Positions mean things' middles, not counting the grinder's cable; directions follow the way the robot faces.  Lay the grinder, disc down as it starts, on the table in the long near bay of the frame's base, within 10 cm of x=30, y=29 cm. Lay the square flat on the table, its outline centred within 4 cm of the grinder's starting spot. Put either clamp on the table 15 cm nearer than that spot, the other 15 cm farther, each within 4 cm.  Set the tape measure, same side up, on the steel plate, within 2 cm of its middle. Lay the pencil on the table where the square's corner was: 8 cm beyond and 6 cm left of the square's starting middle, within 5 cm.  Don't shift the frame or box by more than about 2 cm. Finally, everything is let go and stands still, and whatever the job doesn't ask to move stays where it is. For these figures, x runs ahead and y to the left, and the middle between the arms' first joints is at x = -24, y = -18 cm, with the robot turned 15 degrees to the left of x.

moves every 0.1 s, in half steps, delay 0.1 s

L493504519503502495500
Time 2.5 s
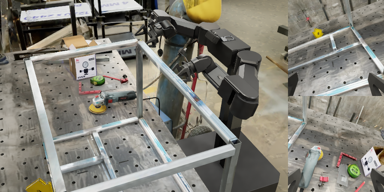C535 R496707683411533468458471586099e527700768 L535708582412536471482532593099e610699535

L485512537505506487500
L474512563504512484500
L472508567505510482500e432442537
L469508565506510480500e434434540
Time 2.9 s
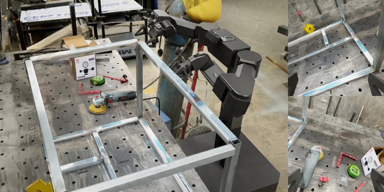C535 R496707683411533468458471586099e527700768 L533713593416550479492528596099e602696538

L470500563502510483500
L470510563506508480500
L468508567507508481500
L476500542505504491500e466464532
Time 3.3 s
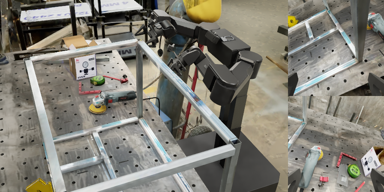C535 R496707683411533468458471586099e527700768 L528716607423563487504525597099e590688546

L475500539505504491500e470462532
L475502548501506485500
L467510569506508480500
L474504545506504488500
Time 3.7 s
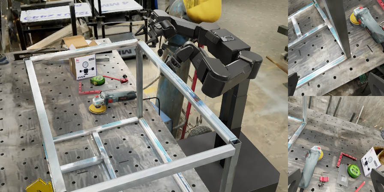C535 R496707683411533468458471586099e527700768 L525717618430571493512522597099e582684553

L475506541506504488500e474482529
L475518553508506480500e467482537
L466506566506508485500
L475498544505504491500
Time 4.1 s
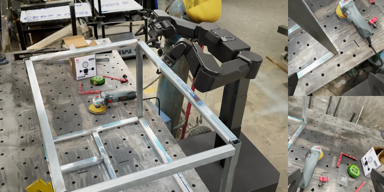C535 R496707683411533468458471586099e527700768 L522721628439579501520515597099e575683559

L473502540506502488500
L473512553508506480500e470486541
L465516572508508480500e461484554
L474502538502502492500
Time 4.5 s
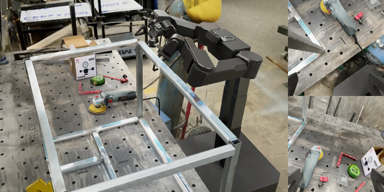C535 R496707683411533468458471586099e527700768 L519723640450586508528507596099e568683567

L467504533505500491500
L465516547508502484500
L458522564511502483500e463502555
L474522543509500487500e478494538
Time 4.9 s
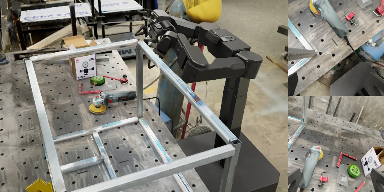C535 R496707683411533468458471586099e527700768 L514725650459590515532499595099e563683574

L461522523505494494500
L451532529509492491500
L447544542511492488500
L467538530508496488500
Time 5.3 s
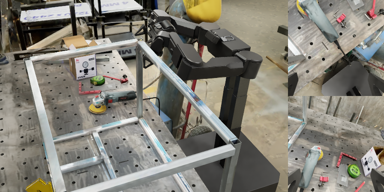C535 R496707683411533468458471586099e527700768 L506730656462591518529494595099e558685580

L461538514510490494500
L449546508512484499500
L441562515513482496500e474556525
L462542512508490497500
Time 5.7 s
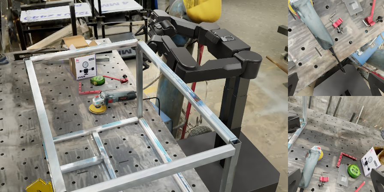C535 R496707683411533468458471586099e527700768 L498737660461589522522486596099e554693584

L461538498506484501500
L450548488511478505500
L446566490512478504500
L447562484511476505500
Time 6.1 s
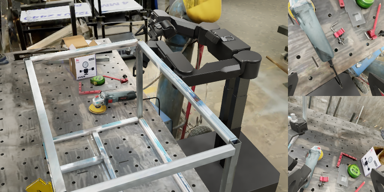C535 R496707683411533468458471586099e527700768 L489745659455586523512481597099e551702586

L445554481512474508500
L454548481510478507500
L456554480510476507500
L450554479511474510500
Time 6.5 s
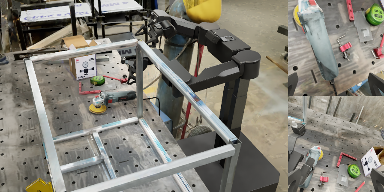C535 R496707683411533468458471586099e527700768 L479753655444580520498474597099e550714587

L460554482511478505500
L465552480508480502500
L464538482506482505500
L467536485507484504500
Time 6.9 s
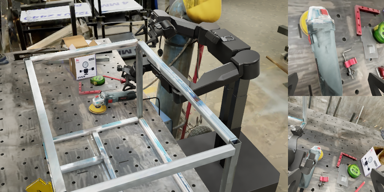C535 R496707683411533468458471586099e527700768 L471760651437576517487468594099e550724589

L476536490506488501500
L480532490504488502500
L488522494502492501500
L491520495503494499500
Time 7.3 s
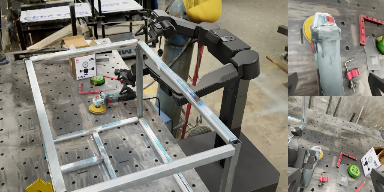C535 R496707683411533468458471586099e527700768 L468764650434574516482464592099e551729591

L489518495502494501500
L488522494502494501500
L489524495502494501500
L489524495502492501500
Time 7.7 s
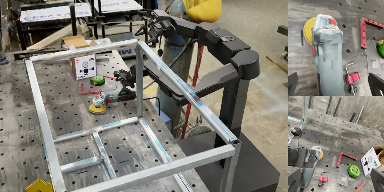C535 R496707683411533468458471586099e527700768 L466765649432572515479462590099e551731592

L491522495503494499500
L496518498
L497512496
L498512499
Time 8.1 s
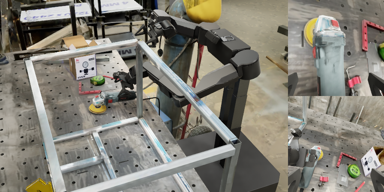C535 R496707683411533468458471586099e527700768 L465766648432572514478461590099e551732592

L498512499
L498512499
L498510499
L500508500
L500506500
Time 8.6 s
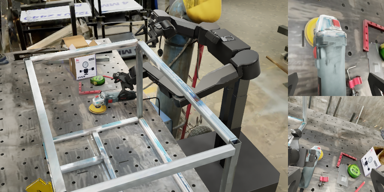C535 R496707683411533468458471586099e527700768 L464767648432572514477461589099e551733593

hold
hold
hold
hold
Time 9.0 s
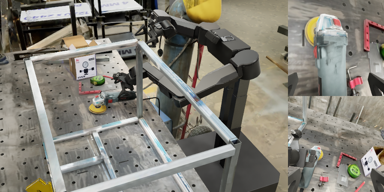C535 R496707683411533468458471586099e527700768 L464768648432572514477461589099e551734593

hold
L494516504
L486534506
L485554508499496497500
L485556503
L486548502
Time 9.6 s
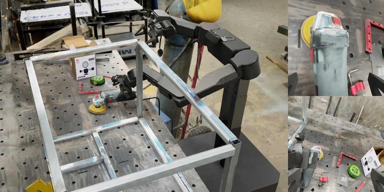C535 R496707683411533468458471586099e527700768 L461775650432572514477461589099e550736597

L487538498
L490530497
L496518498
L497516501
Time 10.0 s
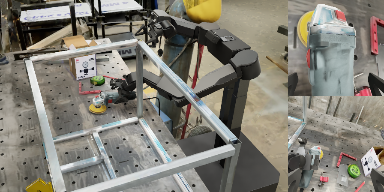C535 R496707683411533468458471586099e527700768 L459780651432572513476461589099e550739600

L496514500
L495520502
L496520500
L496518498
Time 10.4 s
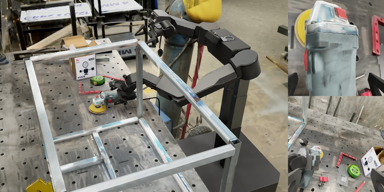C535 R496707683411533468458471586099e527700768 L458783651432572513476461589099e550739602

L496518498
L498512499
L501508498
hold
